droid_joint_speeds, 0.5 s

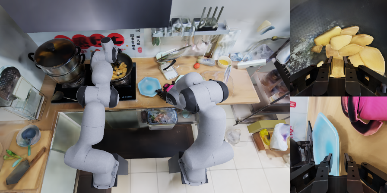R joints 11 31 3 -131 146 138 -128, 558 -104 377, 64 55 -53, -37 -38 -85, 25. L joints -13 55 16 -63 -17 123 -15, 797 255 467, 11 -3 -99, -43 -90 -2, 20. Camera -85 6 1531, 47 0 -88, -3 -100 -2

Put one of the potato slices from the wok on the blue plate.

[-0.04, -0.19, -0.02, -0.21, -0.06, -0.04, 0.02, 0.71, -0.38, -0.44, 0.04, -0.49, 0.11, -0.03, -0.30, 1.00]
